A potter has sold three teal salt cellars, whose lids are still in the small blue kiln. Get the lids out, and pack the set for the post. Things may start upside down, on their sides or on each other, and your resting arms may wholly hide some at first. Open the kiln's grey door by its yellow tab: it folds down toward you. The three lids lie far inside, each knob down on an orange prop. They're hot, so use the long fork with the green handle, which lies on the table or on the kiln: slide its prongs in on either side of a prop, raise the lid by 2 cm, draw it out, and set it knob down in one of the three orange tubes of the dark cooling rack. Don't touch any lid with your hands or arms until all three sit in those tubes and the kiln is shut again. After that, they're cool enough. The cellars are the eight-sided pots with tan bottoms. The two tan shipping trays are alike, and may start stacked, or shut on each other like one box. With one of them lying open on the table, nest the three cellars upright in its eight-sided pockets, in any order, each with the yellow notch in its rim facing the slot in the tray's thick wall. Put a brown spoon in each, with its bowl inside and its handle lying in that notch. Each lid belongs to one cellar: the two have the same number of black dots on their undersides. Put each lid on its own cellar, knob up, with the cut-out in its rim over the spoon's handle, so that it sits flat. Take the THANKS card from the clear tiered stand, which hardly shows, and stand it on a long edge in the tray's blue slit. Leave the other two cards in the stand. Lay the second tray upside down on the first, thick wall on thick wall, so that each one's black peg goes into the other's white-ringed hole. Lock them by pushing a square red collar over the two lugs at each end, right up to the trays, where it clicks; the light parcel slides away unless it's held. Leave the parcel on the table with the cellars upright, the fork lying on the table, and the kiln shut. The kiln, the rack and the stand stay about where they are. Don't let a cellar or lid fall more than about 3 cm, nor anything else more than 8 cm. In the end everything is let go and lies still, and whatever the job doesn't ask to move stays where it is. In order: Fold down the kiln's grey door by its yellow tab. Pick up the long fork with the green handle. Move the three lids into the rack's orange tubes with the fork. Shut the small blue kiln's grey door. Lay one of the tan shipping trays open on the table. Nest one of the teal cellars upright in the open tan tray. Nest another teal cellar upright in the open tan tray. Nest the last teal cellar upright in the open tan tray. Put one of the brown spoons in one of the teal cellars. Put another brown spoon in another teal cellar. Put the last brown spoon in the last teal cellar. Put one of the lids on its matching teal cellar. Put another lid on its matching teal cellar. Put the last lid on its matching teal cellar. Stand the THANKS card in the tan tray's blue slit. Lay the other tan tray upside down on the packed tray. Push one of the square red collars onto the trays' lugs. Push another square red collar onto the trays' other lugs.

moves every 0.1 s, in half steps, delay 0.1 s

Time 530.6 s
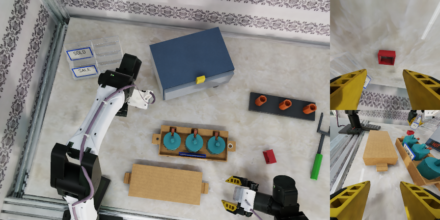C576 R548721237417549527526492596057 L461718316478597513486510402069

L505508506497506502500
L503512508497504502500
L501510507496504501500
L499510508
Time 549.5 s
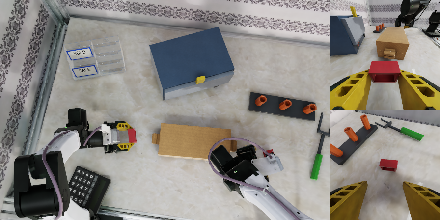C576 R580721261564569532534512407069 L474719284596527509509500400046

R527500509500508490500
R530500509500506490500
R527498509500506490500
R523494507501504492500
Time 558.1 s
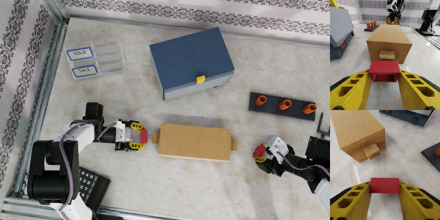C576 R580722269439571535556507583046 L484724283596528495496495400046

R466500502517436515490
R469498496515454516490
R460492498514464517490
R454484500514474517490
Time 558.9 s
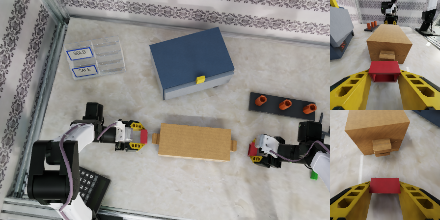C576 R576728270432571516527504596046 L484724283596528495496495400046

R459474509508490519490
R456474509508490519490
R456474509508490519490
R461474508508492519490
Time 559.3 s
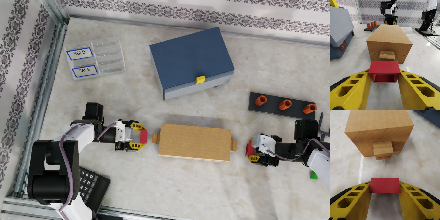C576 R573728271431571514523504597046 L484724283596528495496495400046

R466474509508494519490
R471474508506494521490
R472474510506496521490
R472474507506496521490
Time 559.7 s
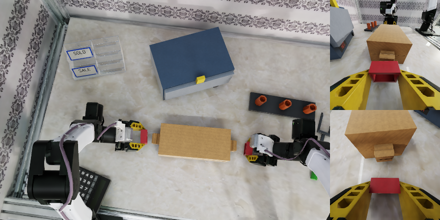C576 R572728272431571513522503597046 L484724283596528495496495400046

R474474503506496518490
R478478502504496515490
R486484501504498512490
R491488502503498508490
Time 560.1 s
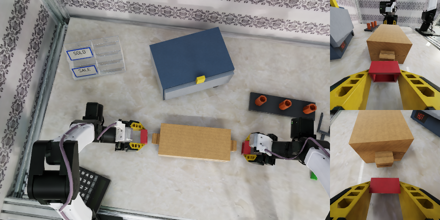C576 R569726272426566513521503598046 L484724283596528495496495400046

R496492501
hold
hold
hold
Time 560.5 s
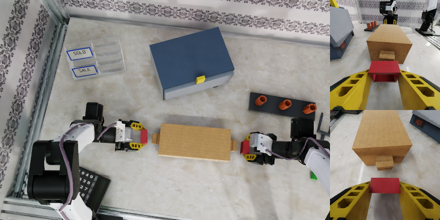C576 R569725272425564514520503598046 L484724283596528495496495400046

hold
R494498502502498499490 L506500498
R485498504502494499490 L511502494500504500490
R478498505502492499490 L517502492500506500490
R478498505502492499490 L518504491502508499490
R481502502502494499490 L518502496503506500490
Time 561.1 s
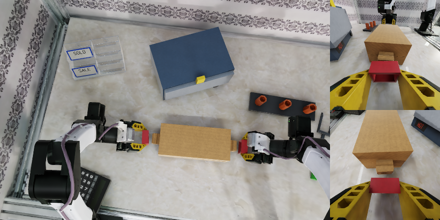C576 R566724273424564512516501599046 L486724282596528492493495400046

R483506501499494498490 L517502499503506500490
R488506501 L511500501
R490506503 L511500504
R491510502497498500490 L511500504504504499490
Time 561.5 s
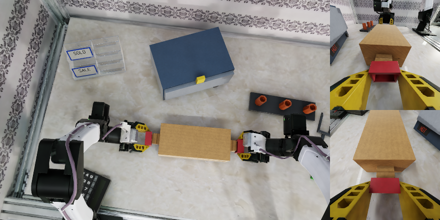C576 R563723273424564510513500599046 L488724282596528489490495401046

R488510501497496500490 L514500502504506499490
R481510502499494498490 L518500501504506499490
R484510500 L514498499504506499490
R489510499 L509498498
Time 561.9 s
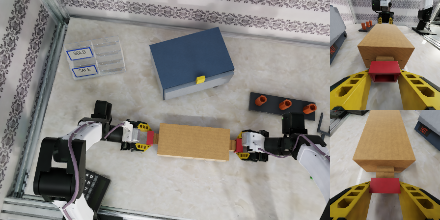C576 R562723274424565509511500599046 L489725282595528487488496401046

R492510499 L506498501
R492510499 L507498499
R492510499 L506498498
R492510499 L506498498
R492510499 L506498498
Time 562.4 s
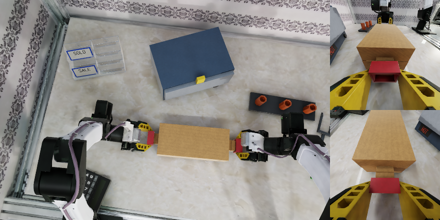C576 R562723274424565509511500599046 L490725282595528488488497401046

R492508499 L506498498
L503498498
R507500505
R508500504
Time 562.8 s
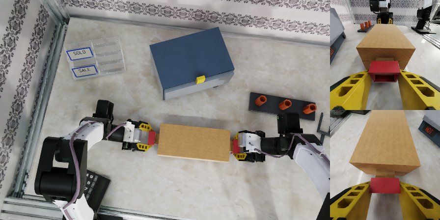C576 R560724273424565507509500600046 L490725282595528487487498401046

R508500504
R508500504
R507500502
R504500502
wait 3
R497500505500504500490 L508498504
R487500510501508502490 L515498506502498499490
R482500509501508502490 L522498505
R477500506500506500490 L524498501
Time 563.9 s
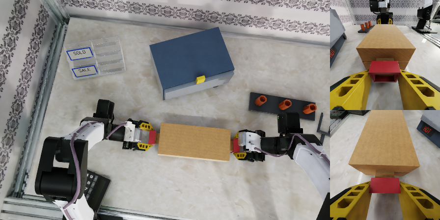C576 R560724274423564508512502599046 L492725283595527487487499401046

R480498503 L518498501
R476498501505500496490 L513498500
R472500497 L510500500
R473500495505498496490 L509498498
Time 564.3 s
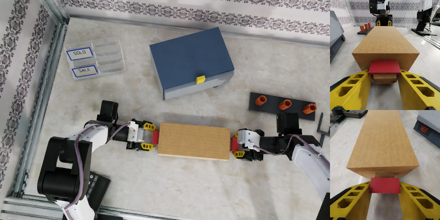C576 R558724275423563510515503599046 L494725282596525487487498401046

R477500493503498495490 L508498497504500505490
R487500490501498494490 L508500494502502506490
R491500489501498494490 L506500495502500506490
R491500489 L506500495502500506490
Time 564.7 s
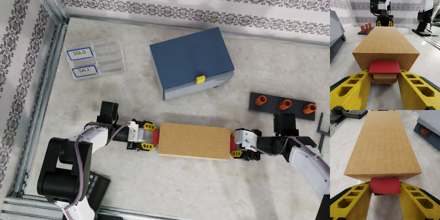C576 R557724275423563510515502599046 L494725282596525487487498401046

R496500488 L499498496502500506490
R503500488 L495498497
R502500486 L495498497
R501500489 L495498497
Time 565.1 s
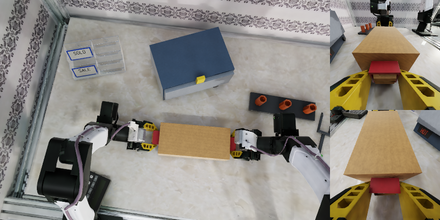C576 R557724275423563510515502599046 L494725282596525487487498401046

R501498489 L495498497
R501498489 L496498498
R501498489 L496498498
R501498489 L496498498
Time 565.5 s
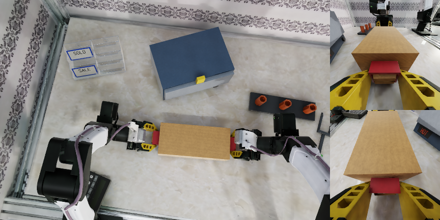C576 R557724275423563510515502599046 L494725282596525487487498401046

R501498489 L497498500
R501500492 L497498502
R501500494 L497498505
R500500497 L497498505
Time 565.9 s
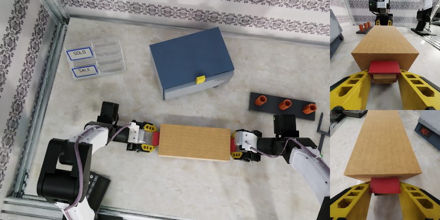C576 R557724274424564511514501599046 L494725281595527486486497401046

L497498505
L497498505
L498498504
L498498504
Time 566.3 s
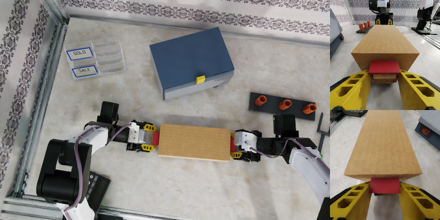C576 R557724274424564510514501599046 L494725281595528486486498401046

hold
R498500497 L504498499502502499490
R492500496498496501490 L509498498
R492500496 L509498498
R492500496 L506498501
R493500498 L506498501
R493500498 L506498498
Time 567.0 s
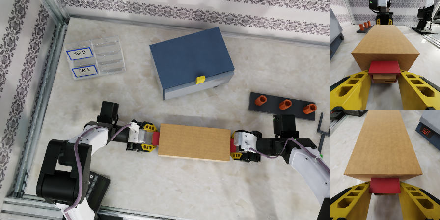C576 R557724274424564510514500599046 L494725281595528487487498401046

R493500498498498501519 L506498498502502496519
R492500499498498501519 L507498499502502496519
R492500499498498501517 L506498498500502497517
R495498504 L505498496
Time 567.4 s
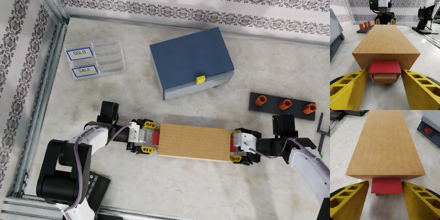C576 R556724273424565508513502599063 L494725282595528487487498401063

R498498507 L503498498
R499498508
R507488509506504501500 L493492501502498496500
R513480510508506501500 L484486505505494496500
R522466508513508500500 L472476507508490497500
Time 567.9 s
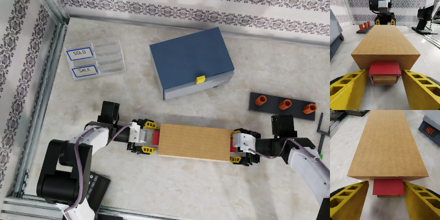C576 R556724273424565508512502599063 L495724281595528486486499401063

R529454508518510501500 L462466510510486497500
R538446503520514499500 L452460513510482497500
R542446498520516499500 L449458510510482497500
R538454496516514500500 L455464508509484498500
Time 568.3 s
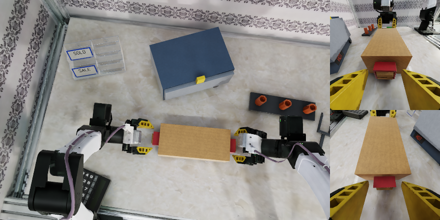C576 R560716273425564518517492598063 L489718283596527496494505400063

R530462496513512500500 L462472504506486498500
R522482498507508502500 L476486499502492499500
R512496493501506502500 L485496497
R509502493 L490502497
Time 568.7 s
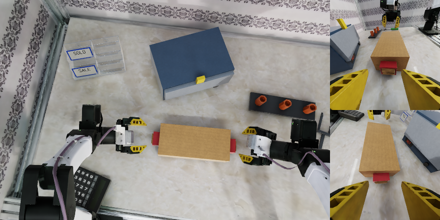C576 R563711274426563525520486597063 L485714283596527502499510401063

R508502494 L490502497
R509500495 L490502497
R509500495 L490502497
R508498497 L492502499
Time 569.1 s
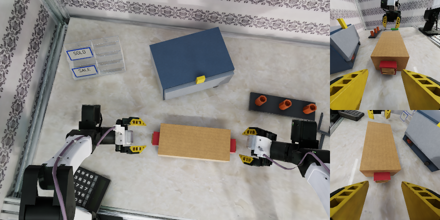C576 R563712273426563525521487597063 L485714283596527502500509400063

R503496500 L495502497
R500496503
hold
hold
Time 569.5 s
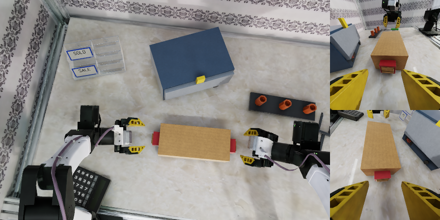C576 R564712273426563525522487597063 L484714283596527502500508400063

hold
hold
hold
hold
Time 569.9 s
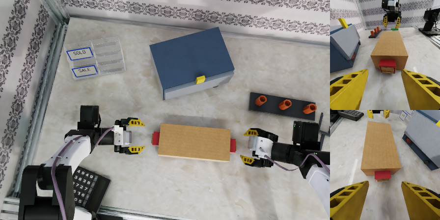C576 R564711273426563525522487597063 L484714283596527502500509400063

hold
hold
hold
hold
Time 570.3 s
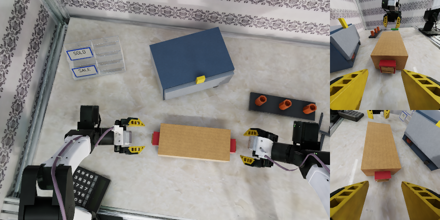C576 R564711273426563525522487597063 L484714283596527502500509400063

hold
hold
hold
hold
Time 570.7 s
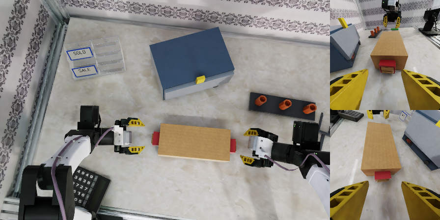C576 R564711273426563525522487597063 L484714283596527502500508400063

done
